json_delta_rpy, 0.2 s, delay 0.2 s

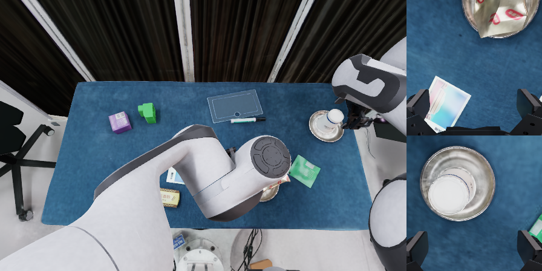R 543 -477 170, 0 0 -100, -100 -1 0, 85. L 326 -108 185, 11 5 -99, -93 -36 -12, 85. Camera 185 -20 861, 37 0 -93, 2 -100 0

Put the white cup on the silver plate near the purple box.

{"right": {"position": {"x": 4.8, "y": -5.5, "z": -3.5}, "rotation": {"roll": -0.5, "pitch": 0.3, "yaw": -0.1}}, "left": {"position": {"x": 0.2, "y": -25.8, "z": -9.1}, "rotation": {"roll": 0.1, "pitch": -0.3, "yaw": 1.6}}}
